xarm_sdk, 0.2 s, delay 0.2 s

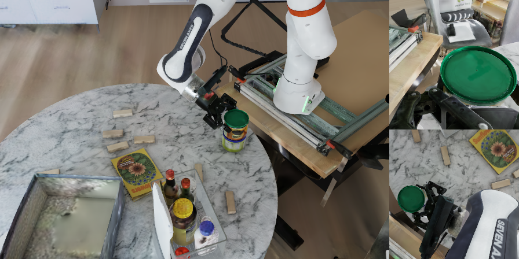R 323 11 111, -31 85 -42, 94 34 0, 84. Camera 984 607 1018, -42 -54 -73, -78 62 0
arm.set_servo_cartesian([323.4, 11.1, 110.7, -179.9, -65.2, 109.9])
arm.set_gripper_position(804)

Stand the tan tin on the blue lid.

arm.set_servo_cartesian([323.5, 10.4, 105.0, -179.4, -65.3, 109.3])
arm.set_gripper_position(462)
